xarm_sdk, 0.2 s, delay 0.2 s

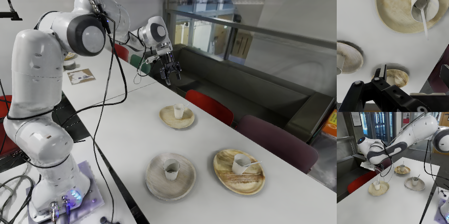R 653 130 302, 8 -44 -90, 99 15 2, 82. Camera 100 -523 765, 48 61 -63, 80 -60 3
arm.set_servo_cartesian([652.6, 129.8, 302.2, 179.0, 26.3, 98.1])
arm.set_gripper_position(791)

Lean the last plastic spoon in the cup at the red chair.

arm.set_servo_cartesian([632.2, 131.9, 298.8, 180.4, 23.9, 100.0])
arm.set_gripper_position(843)
